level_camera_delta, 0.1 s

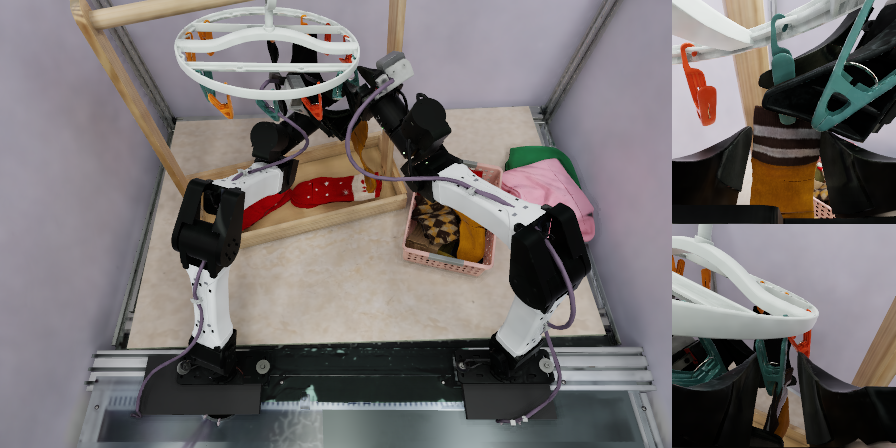R 10 554 629, -56 -33 76, 82 -13 56, 39. L 16 606 626, 81 -48 32, 36 -2 -93, 71. Camera 955, -4 88 48, 100 4 0

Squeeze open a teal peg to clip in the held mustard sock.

R498494495501498504501 L500504500500500500490
